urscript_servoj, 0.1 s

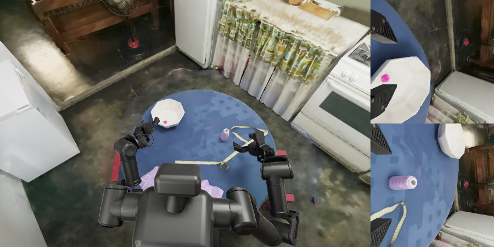R joints 15 -39 -31 -134 -30 63 38, 463 -338 163, 70 41 -58, 51 -86 0, 108. L joints -16 1 12 -125 54 78 46, 574 220 161, 81 2 -59, 19 -95 24, 75. Camera -131 -46 1214, 55 3 -84, 5 -100 -1
servoj([0.2582, -0.6737, -0.5437, -2.3412, -0.5272, 1.0971, 0.6635]) # right
rq_move(0) # right
servoj([-0.2853, 0.0186, 0.2039, -2.1854, 0.9340, 1.3572, 0.8048]) # left
rq_move(77) # left

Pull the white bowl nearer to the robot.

servoj([0.2826, -0.7397, -0.5428, -2.2624, -0.5154, 1.0441, 0.7301]) # right
servoj([-0.4207, 0.0099, 0.1730, -1.8959, 1.0699, 1.2427, 1.0217]) # left
rq_move(113) # left
